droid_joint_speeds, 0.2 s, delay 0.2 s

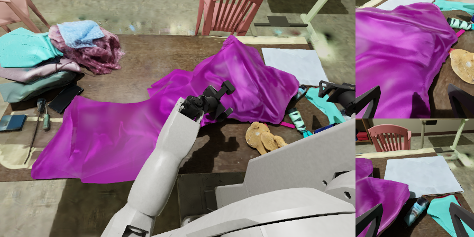R joints 31 -5 -18 131 -14 -34 -2, 429 -386 207, 91 -20 -37, -21 -98 1, 89. L joints -16 36 -14 -125 8 32 42, 390 81 169, 36 -77 -53, -90 -43 1, 89. Camera 72 324 752, 40 -8 -91, -8 -100 5

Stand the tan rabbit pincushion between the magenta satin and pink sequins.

[0.00, 0.00, -0.02, 0.01, -0.01, -0.01, -0.02, 0.01, 0.39, 0.03, -0.35, 0.12, -0.11, -0.13, 0.40, 0.01]
